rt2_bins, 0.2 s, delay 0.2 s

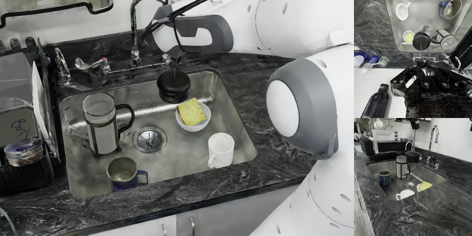R 598 52 279, 43 -1 -90, 0 100 -1, 26. Camera -284 312 1001, 64 -19 -75, -27 -96 1

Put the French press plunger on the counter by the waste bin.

0 125 104 125 128 127 121 255
